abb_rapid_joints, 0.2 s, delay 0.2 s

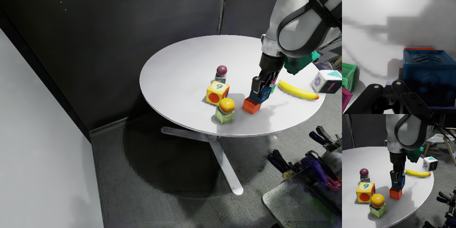R joints -2 15 5 -141 -3 155 -5, 476 29 100, -1 0 -100, -18 98 0, 54. Camera 142 540 540, 66 -24 -71, -42 -90 -9
MoveAbsJ [-1.8,14.7,4.9,-141.2,-2.9,155.5,-4.6], vmax, fine, tool0;
g_MoveTo 54.4;

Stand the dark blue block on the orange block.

MoveAbsJ [-1.6,16.6,4.9,-138.8,-3.4,155.7,-4.8], vmax, fine, tool0;
g_MoveTo 14.1;
